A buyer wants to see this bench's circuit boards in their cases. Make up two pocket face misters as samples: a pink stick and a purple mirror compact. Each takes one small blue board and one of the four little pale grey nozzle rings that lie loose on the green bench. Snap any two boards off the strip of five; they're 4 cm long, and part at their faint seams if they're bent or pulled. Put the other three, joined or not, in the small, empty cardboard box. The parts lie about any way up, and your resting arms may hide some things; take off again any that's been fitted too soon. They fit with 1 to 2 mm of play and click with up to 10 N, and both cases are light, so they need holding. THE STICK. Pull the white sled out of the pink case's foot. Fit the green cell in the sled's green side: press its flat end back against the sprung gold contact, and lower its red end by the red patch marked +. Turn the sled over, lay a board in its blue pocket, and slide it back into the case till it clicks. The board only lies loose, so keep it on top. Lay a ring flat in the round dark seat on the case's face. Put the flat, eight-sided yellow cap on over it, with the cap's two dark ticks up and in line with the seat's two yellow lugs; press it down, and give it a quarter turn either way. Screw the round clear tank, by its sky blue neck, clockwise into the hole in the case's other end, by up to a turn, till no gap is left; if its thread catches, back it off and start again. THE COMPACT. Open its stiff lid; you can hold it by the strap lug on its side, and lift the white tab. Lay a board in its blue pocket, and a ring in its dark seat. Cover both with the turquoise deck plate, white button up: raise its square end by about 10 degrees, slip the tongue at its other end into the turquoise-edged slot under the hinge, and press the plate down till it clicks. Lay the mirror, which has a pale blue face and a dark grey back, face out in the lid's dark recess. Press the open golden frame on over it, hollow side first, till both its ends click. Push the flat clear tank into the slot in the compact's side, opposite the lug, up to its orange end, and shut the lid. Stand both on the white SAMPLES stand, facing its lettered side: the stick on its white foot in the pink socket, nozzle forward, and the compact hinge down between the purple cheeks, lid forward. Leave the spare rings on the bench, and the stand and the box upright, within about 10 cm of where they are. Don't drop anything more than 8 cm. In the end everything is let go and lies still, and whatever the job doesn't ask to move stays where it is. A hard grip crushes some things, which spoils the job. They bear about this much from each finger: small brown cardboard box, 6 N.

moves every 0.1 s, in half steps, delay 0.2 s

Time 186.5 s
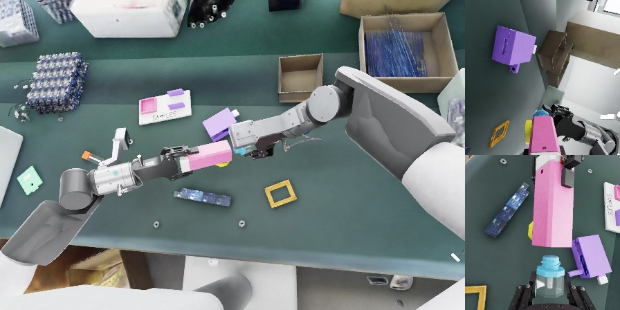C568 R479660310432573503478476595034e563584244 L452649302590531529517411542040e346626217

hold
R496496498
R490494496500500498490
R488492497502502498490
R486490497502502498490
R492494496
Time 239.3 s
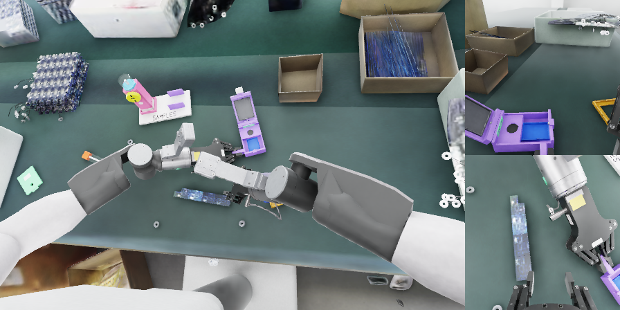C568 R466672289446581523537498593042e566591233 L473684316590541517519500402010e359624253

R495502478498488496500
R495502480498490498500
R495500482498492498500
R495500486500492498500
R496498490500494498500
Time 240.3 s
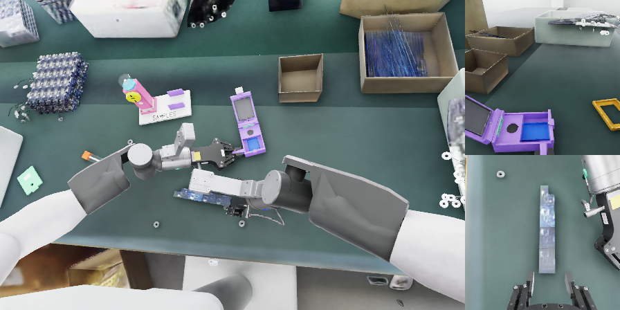C568 R465674281447584512523501597042e566590234 L473684316590541517519500402010e359624253

hold
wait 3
R496502502
R494508504
R494512502
R498512500
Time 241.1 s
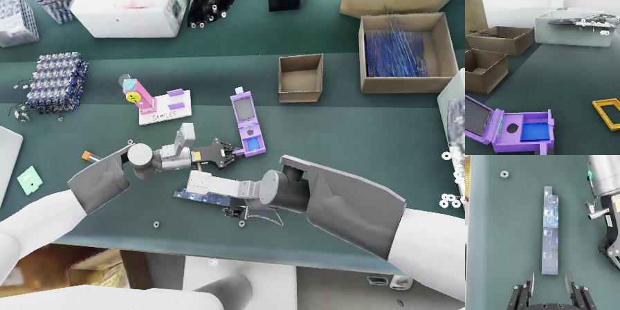C568 R464674280447584511522501598042e566591235 L473684316590541517519500402010e359624253

R496510500
R496512502
R494512502
R494512500
R494512500
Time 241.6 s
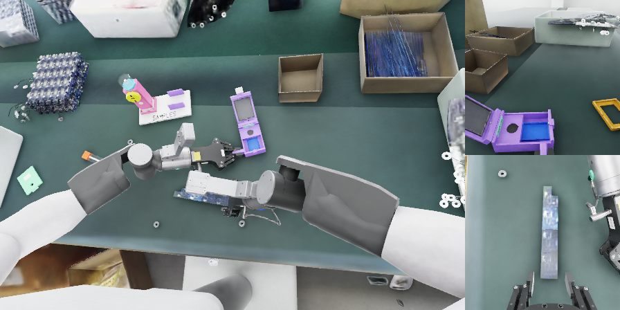C568 R463676281447584511522501598042e565592237 L473684316590541517519500402010e359624253

R494514500
R494514502
R494512500
R496512500
R494512500
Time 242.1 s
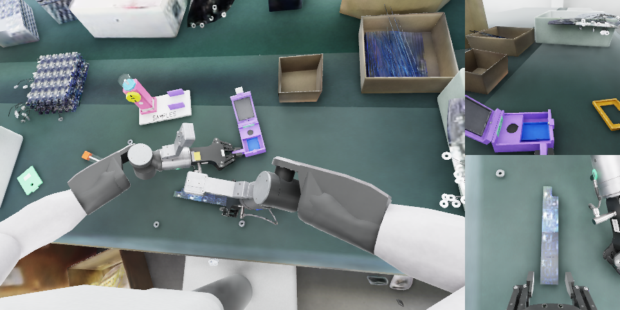C568 R461679281447584511522501598042e563594239 L473684316590541517519500402010e359624253

R494514502
R494514500
R496514500
R496510500
R496510500
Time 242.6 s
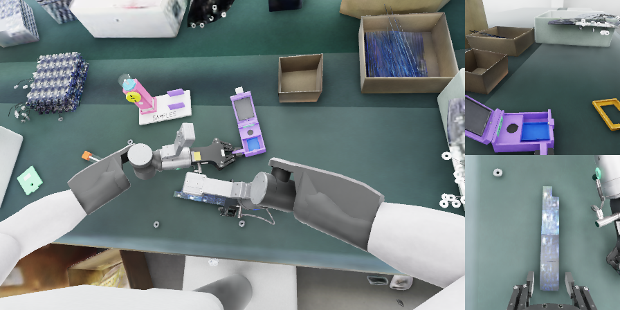C568 R460681282447584511522501598042e562596240 L473684316590541517519500402010e359624253

R496510500
R498508500
R500504500
hold
hold
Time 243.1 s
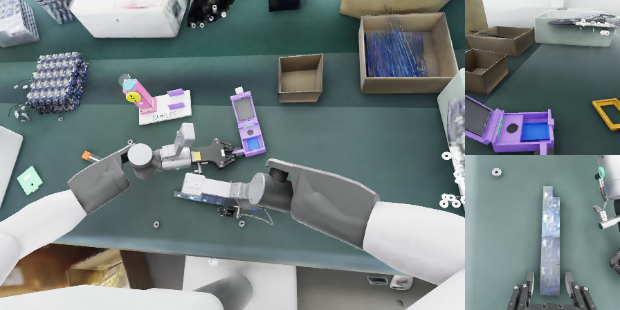C568 R459682282447584511522501598042e561597241 L473684316590541517519500402010e359624253

hold
R500502500500500500472
R500502500500500500472
R500502500500500500481
R500500500500500500490
R500500500500500500490
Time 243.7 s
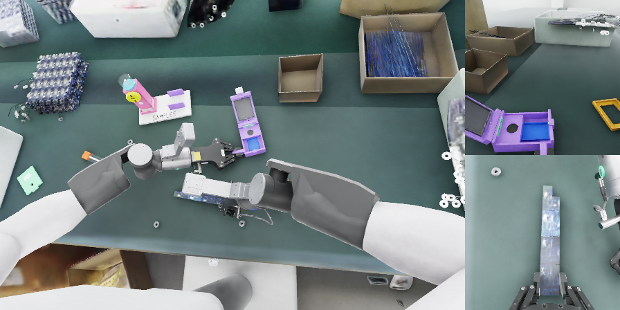C568 R459683282447584511522501598025e561597240 L473684316590541517519500402010e359624253

R500500500500500500490
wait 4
R510500498
R518500497
R536500494
R542500492
R540500494
R534498496497500488490
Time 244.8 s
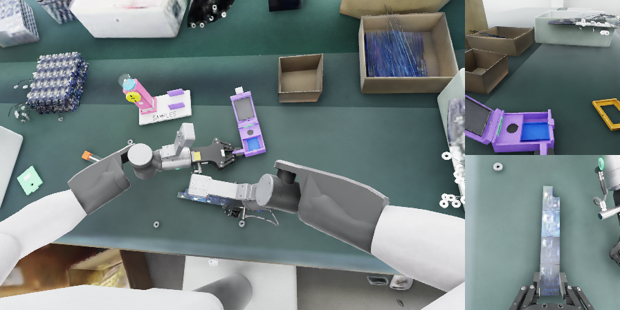C568 R464683281446584511522501598025e563595238 L473684316590541517519500402010e359624253

R530498499497500480490
R520496501499500486490
R510496502497500478490
R506496502492500466490
R502494502492498462490
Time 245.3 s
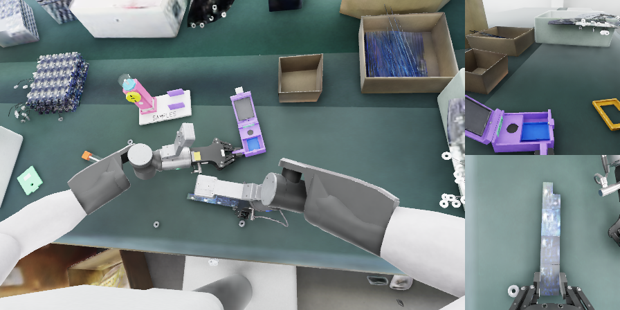C568 R469682280456589509522501598025e563593238 L473684316590541517519500402010e359624253

R504494502492500462490
R504494502492500462490
R502494504492500462490
R506492504494498468490
R514488503497496472490e432406585
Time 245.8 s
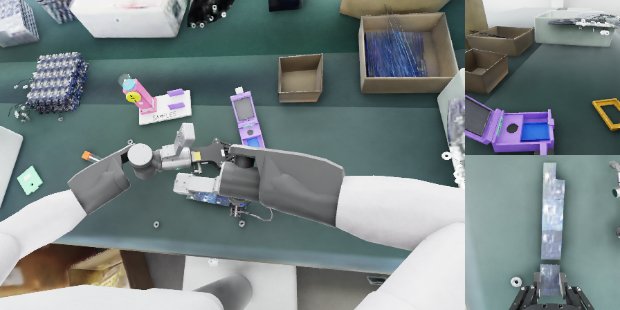C568 R470681279486599502523501597025e553594254 L473684316590541517519500402010e359624253

R516488507501496482490e458432546
R513488513504496492490
R504492506
R500496504
hold
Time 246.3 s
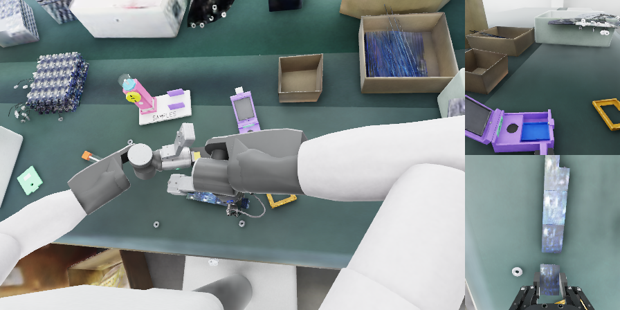C568 R472680279502600499522501598025e542579269 L473684316590541517519500402010e359624253

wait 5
R500492502500502500490
R502486502
R504474508504508504490
R507468512506514506490e519460489
R513464521510524510490e527452483
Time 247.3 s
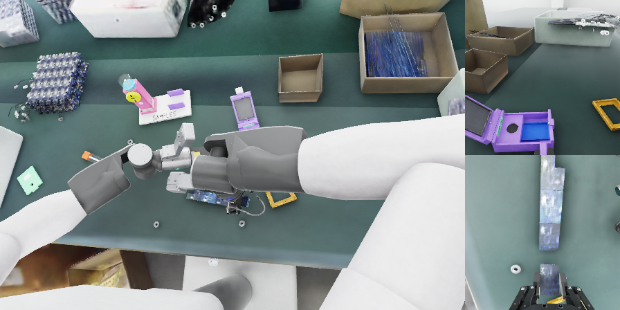C568 R473677280501600500524500597025e544577268 L473684316590541517519500402010e359624253

R522460533514528509490
R524462533513532511490
R520464531513532513490
R518466533515534513490e534470464
R518468531513534513490e530470466
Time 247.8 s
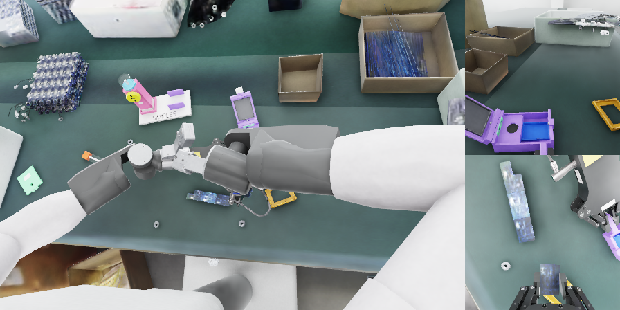C568 R476669286494599509545494589025e551571262 L473684316590541517519500402010e359624253

R518474539513532513490
R512482543511534515490
R506494548507534518490
R503502556503534520490
R501510558501534518490
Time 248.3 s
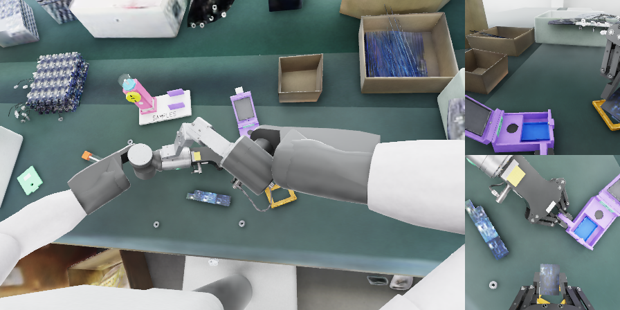C568 R479663296486596523570493571025e557568255 L473684316590541517519500402010e359624253

R501512558503534518490
R503520554499534516490
R504526548495534514490
R503518528496520506490
R505520520494518504490e492524506
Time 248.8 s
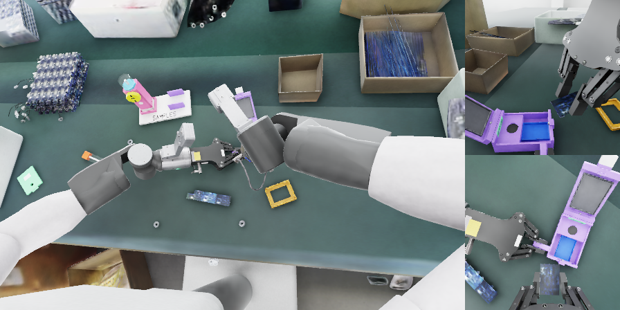C568 R479666312478593530590507543025e558572254 L473684316590541517519500402010e359624253

R503522524492522506490e490526508
R505524524492524506490
R503514512496512502490
R502512510498510502490
R503512512496512502490
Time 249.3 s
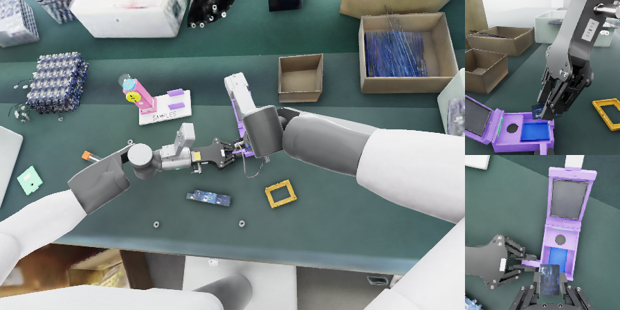C568 R480670317479593530595512529025e556576257 L473684316590541517519500402010e359624253

R503514512494512502490
R500510510496510502490
R502510508498508502490
R502508506
R502508506498506502490
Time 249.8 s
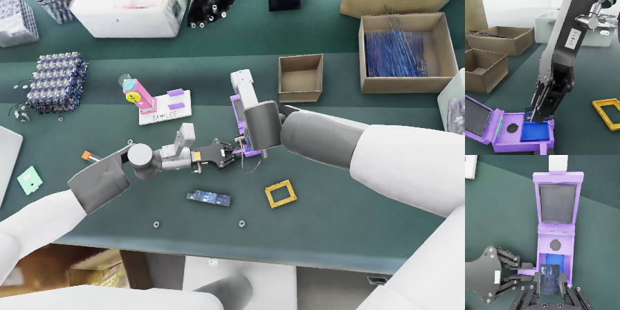C568 R481672320480594529597514520025e554578258 L473684316590541517519500402010e359624253

R500508506496508502490e498520500
R500508504496508502490e498520498
R498508500
R500504498
hold
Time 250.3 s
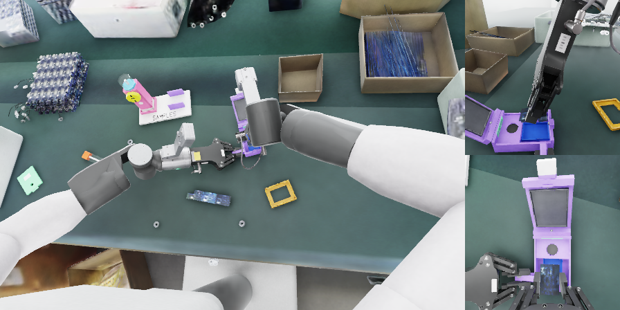C568 R481673322480594528598516515025e554580258 L473684316590541517519500402010e359624253

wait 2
R500506498
R500510498498500498490
R500514500
R500516500496498500490
R500518498
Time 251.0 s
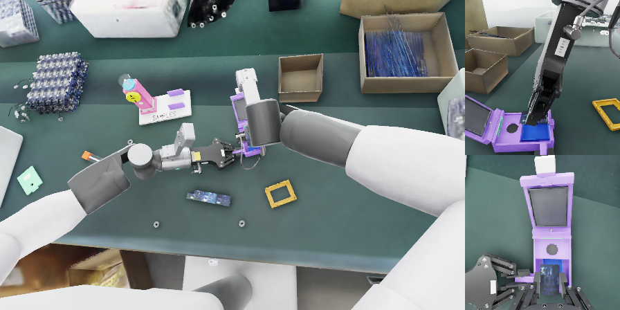C568 R481675322481594528598516514025e553581259 L473684316590541517519500402010e359624253

R502516500
R500512498e500518496
R500510500e500520494
R500514498
R504512498
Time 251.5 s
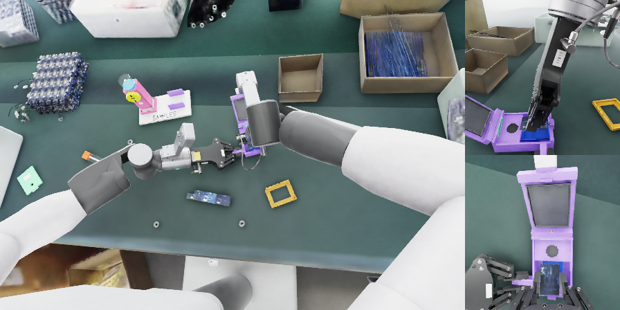C568 R481678322480594526598516515025e552583259 L473684316590541517519500402010e359624253

R502508498
R500508500
R500508500
R500504500
hold
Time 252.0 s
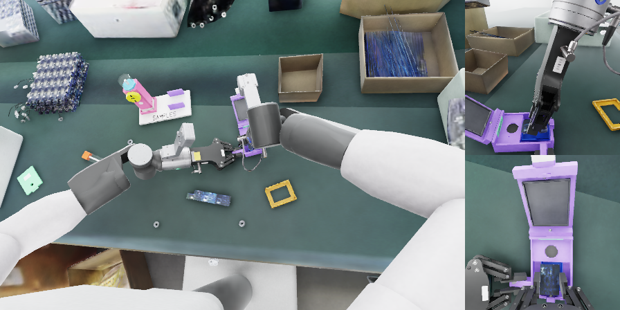C568 R481680322480595526598516515025e552585259 L473684316590541517519500402010e359624253

hold
R500502502
R502502504
R502502504504500500490
hold
R502502498508500502490
R502502498512500501490
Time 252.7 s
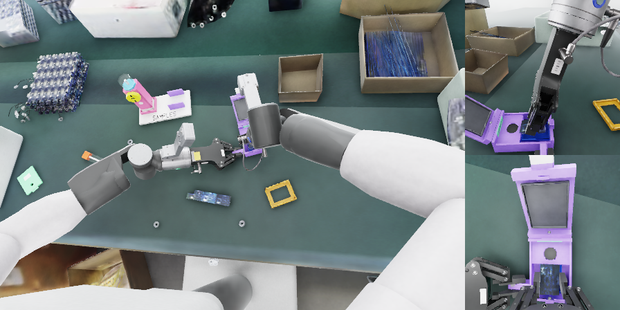C568 R481680323480594527598516515025e552585259 L473684316590541518519500402010e359624253

R502502498512500503490
R502502498512500503490
R504502498512502501490
R504502498514502501490
R504502498514500501490
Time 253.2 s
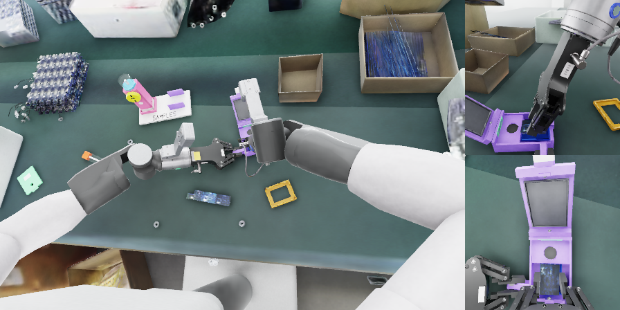C568 R481681323478590537597516517025e555586255 L473684316589541518519500402010e359624253

R506502498512500501490
R508502500510500498490
R508502500508500494490
R508502502506502490490
R502502502503500488490e492512504
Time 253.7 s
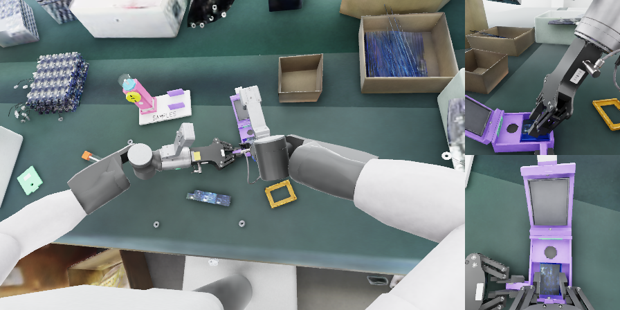C568 R482681322478586546597514519025e557588253 L473684316590541517519500402010e359624253

R500502500503500488490e490514506
R500502500504500490490
R500500498504500494490
hold
hold
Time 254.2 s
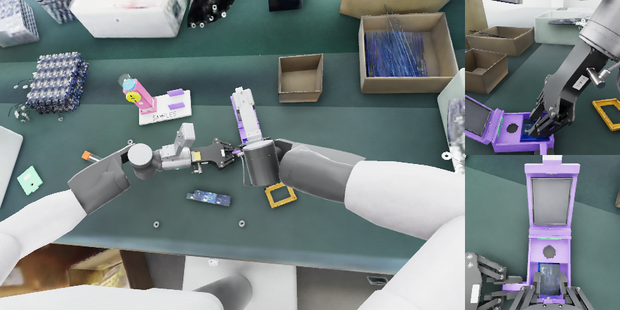C568 R482681322486586549598505519025e555590254 L473683316590541517519500402010e359624253

hold
hold
hold
R500500500502500498514
R500500500502500498507
hold
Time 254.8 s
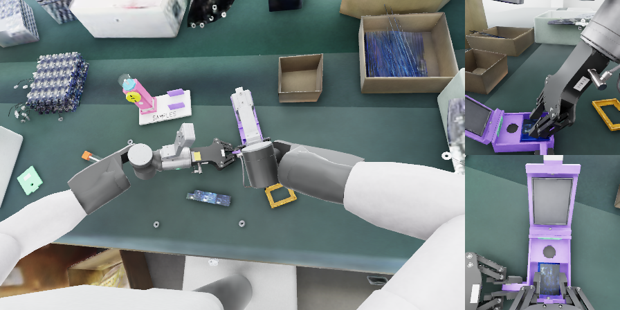C568 R482681322487586550598504519027e555590254 L473683316590541517519500402010e359624253

hold
hold
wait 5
R500494496
R502488492
R501476484498496500500
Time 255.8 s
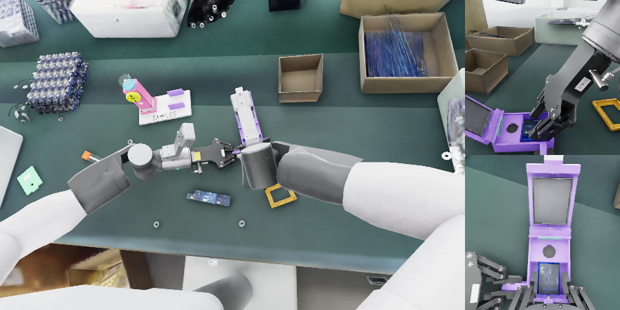C568 R482681322487586550598503519032e555590254 L473684316590541517519500402010e359624253

R501468478498494500500
R499468474500484500500
R496474468500476498500
R498486464500468496500
R494492462500464496500
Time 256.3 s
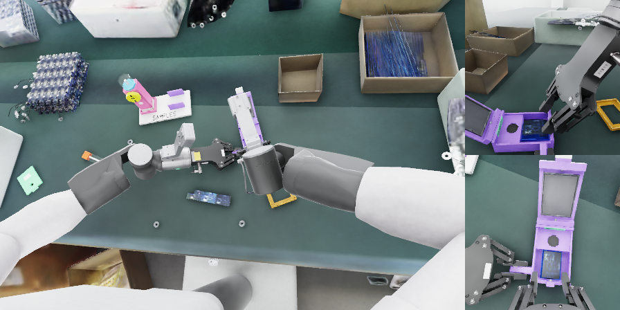C568 R482676316484586548596503527032e558587251 L473683316590541517519500402010e359624253

R496496462498464494500
R494496462498462494500
R494496464498462496500e515494477
R494496464498462496500e513496479
R494498462498464496500
